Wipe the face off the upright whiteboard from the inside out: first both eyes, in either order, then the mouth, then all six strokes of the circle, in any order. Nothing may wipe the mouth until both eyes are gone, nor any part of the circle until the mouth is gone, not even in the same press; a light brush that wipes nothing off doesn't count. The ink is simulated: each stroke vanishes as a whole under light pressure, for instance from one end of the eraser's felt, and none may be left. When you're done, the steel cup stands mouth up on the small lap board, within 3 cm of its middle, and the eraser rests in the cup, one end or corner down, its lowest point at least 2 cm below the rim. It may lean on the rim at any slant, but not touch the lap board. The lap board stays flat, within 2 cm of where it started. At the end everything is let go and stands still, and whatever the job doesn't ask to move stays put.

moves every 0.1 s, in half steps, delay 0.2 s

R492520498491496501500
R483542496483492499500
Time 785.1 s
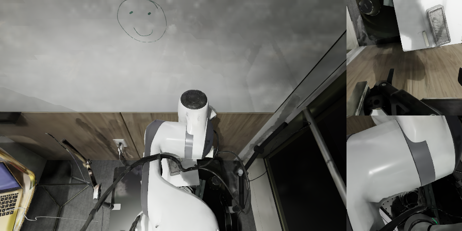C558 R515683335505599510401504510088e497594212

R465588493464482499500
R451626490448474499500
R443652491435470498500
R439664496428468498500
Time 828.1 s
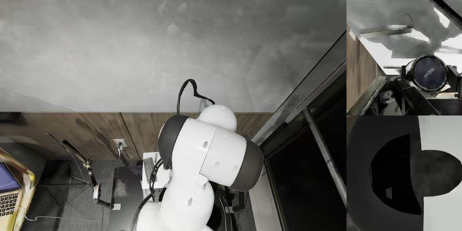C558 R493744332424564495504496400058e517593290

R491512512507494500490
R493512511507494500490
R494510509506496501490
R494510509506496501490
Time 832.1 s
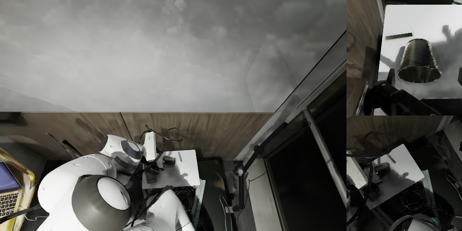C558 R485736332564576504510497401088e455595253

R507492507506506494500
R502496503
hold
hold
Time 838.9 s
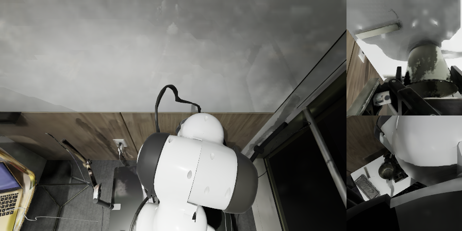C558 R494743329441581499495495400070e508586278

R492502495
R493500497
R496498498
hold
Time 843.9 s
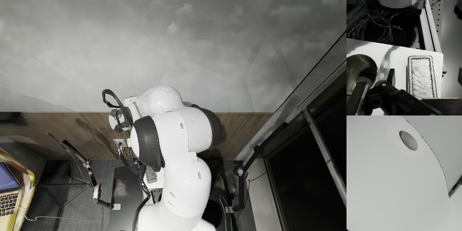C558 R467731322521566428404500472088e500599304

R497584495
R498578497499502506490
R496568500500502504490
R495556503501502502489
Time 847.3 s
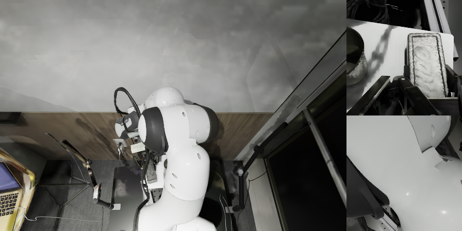C558 R467747321520566427404498472051e502607312

R506392506524520485490
R515386505541530475490
R528390499556544461490
R536396494566552452490
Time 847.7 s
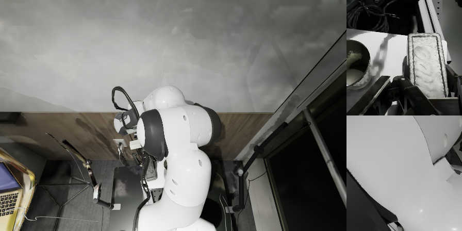C558 R466737324516569429402503480051e500600304

R541408491572558446490
R548416489576560444490
R551430492577562443490
R553440495578562444490
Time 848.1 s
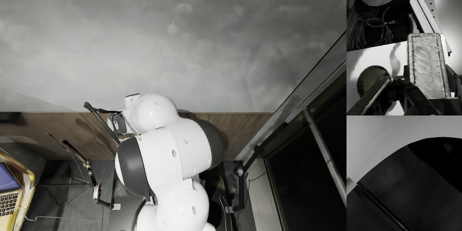C558 R470723325518582446404527510051e495588280

R556454498578562444490
R557462500579562446490
R558476502579562446490
R563484506578562444490
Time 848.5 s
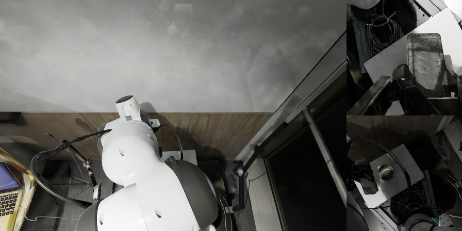C558 R476715326529591469423541549051e486584255

R570490511578560444490e444530391
R576494516577560443490
R575498519576558444490
R572498521575558446490
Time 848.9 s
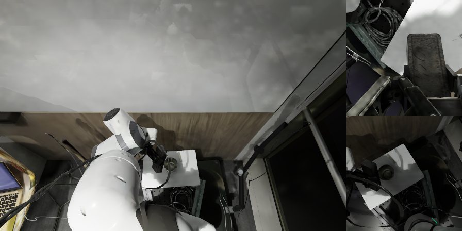C558 R483714326546588488455535582051e479586240

R562506520566550452490
R553510521559544459490
R538518519541528472490
R523526518525514484490
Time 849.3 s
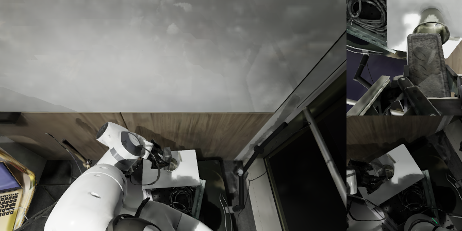C558 R491714327566575498487514598051e471589237

R512520516516504492490
R506514513510500496490
R499510510506498499490
R499510510506498499490
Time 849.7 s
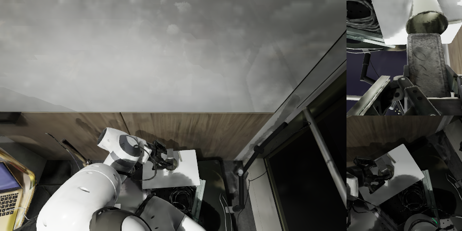C558 R494716328570571500495506600051e467591239

R499510510506498499490
R499510510506498499490
R497508507
R499506503
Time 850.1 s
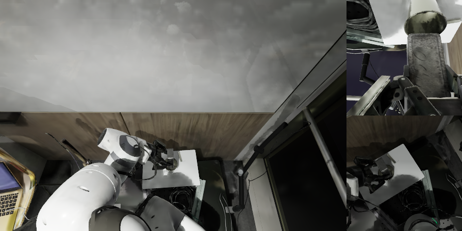C558 R494717328571571501495504600051e466591239

hold
hold
hold
hold
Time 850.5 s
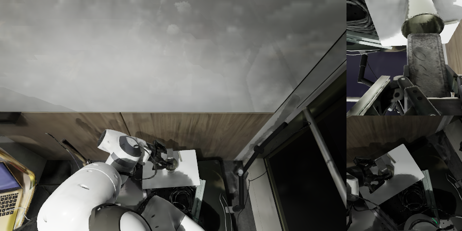C558 R494718329571571502494503600051e466591240

hold
R500502500
R500504500
R498508501
R499512503499498498490
R498518501
R498522501
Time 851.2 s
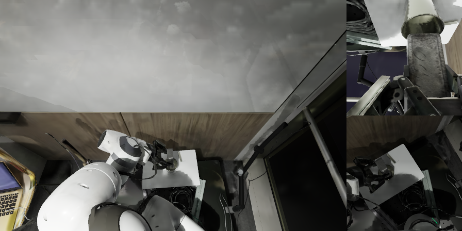C558 R494719329571570503494503600051e466591241

R497526499
R497528499
R497528499
R497528499
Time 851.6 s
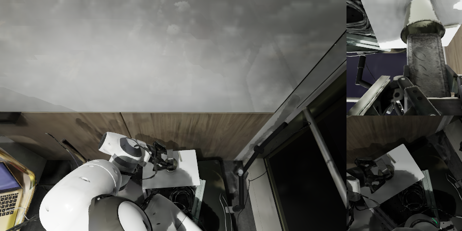C558 R494722329572570503493503600051e465591245

R497526499
R498526501
R498522501
R497520502
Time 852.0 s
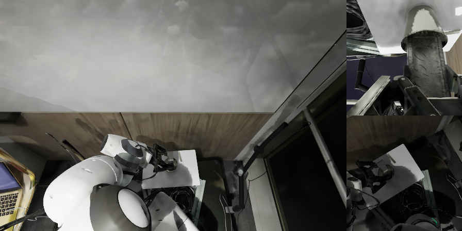C558 R495726329572570503493503600051e463591249

R497512502
R497506502
R495500503
R495498503
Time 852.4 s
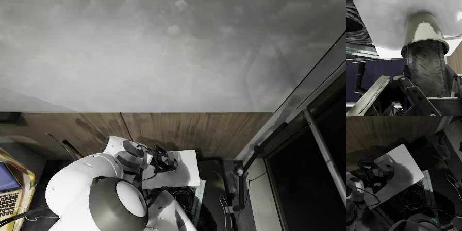C558 R495729328572570503493503600051e462591251

R495498503
R495498503
R495498503
R497498502
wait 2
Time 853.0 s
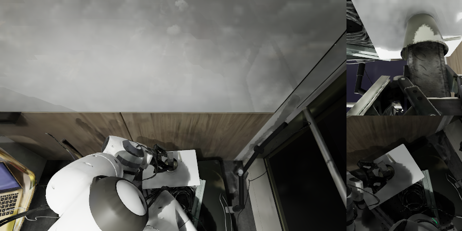C558 R494729329571570503493503600051e462591252

hold
R502498499501500497531
R502496499501500497531
R502498499501500497531
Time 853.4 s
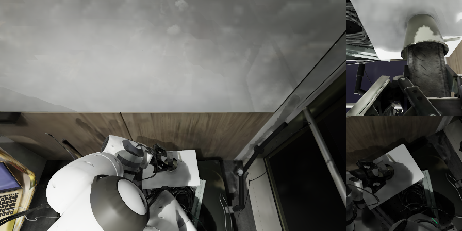C558 R494729329571570503493503600051e463591252

R502498499499500498522
R497492499500500500513
R493486500
R483474499
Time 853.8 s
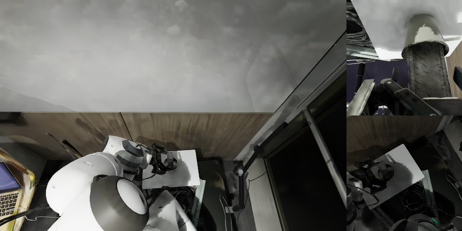C558 R494729329571570503493503600082e463591251

R473464498
R465458496500500500505
R461458494499502503505
R454450491498502504505
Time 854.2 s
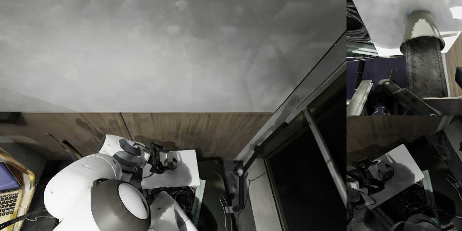C558 R492724330573569504493502600083e464590249

R451442490496502505500
R443422491496502505500
R438408491496500505500
R442408494
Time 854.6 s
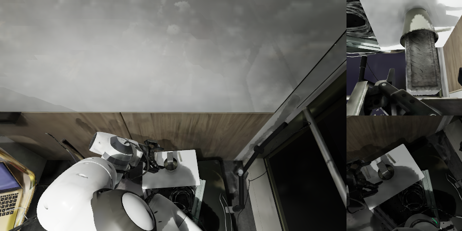C558 R485717329573568503494502600088e467590244

R446414493
R465442493
R481466493
R493486493497498507500
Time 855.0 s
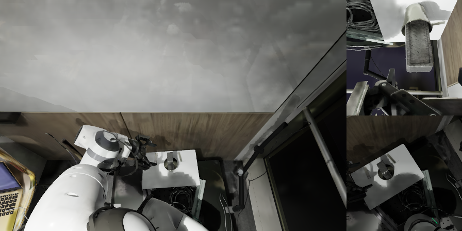C558 R477704329573568503494502600088e469590238

R497494492497500507500
R496498490497500507500
R496498490497500507500
R497498492
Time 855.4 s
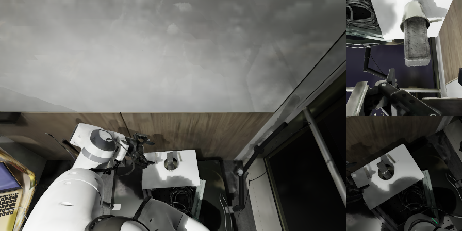C558 R477703329573568503494502600088e469591235

R501498494
R502500496
R503502498
hold
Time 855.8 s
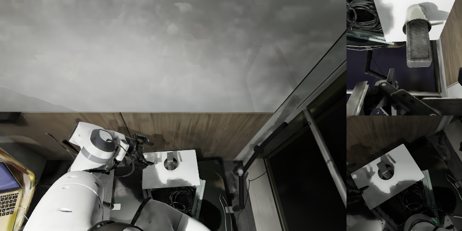C558 R476702328571570503494503600088e468591233

hold
R499504503
R499504503
R498504504
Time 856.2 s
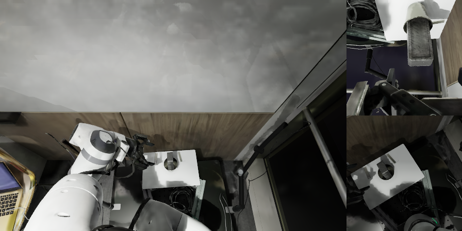C558 R476702328572570503494502600088e468592232

R498504504
R498504504
R498502501
hold
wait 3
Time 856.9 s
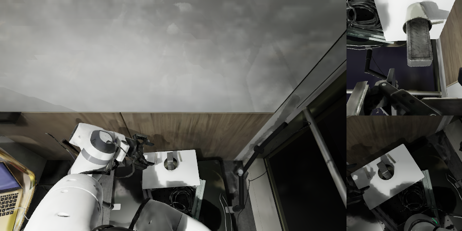C558 R476702328572570503494502600088e468592232

hold
hold
hold
hold
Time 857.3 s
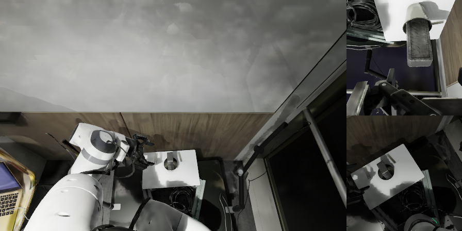C558 R476702328571570503494502600088e468592232

hold
hold
hold
hold
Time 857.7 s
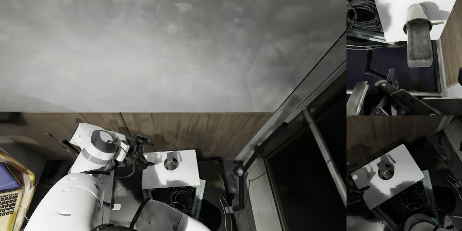C558 R476703328571570503494503600088e468591232

done
